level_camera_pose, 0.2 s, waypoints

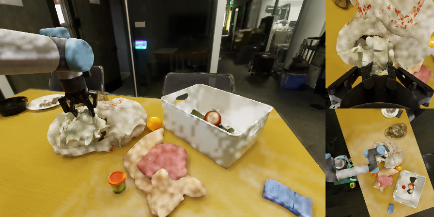R -311 312 540, 6 100 0, 98 -6 17, 39. Camera 470, -1 48 88, 100 3 0
R422578385506600500598494517039

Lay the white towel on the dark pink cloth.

R423571383507600501598493517000
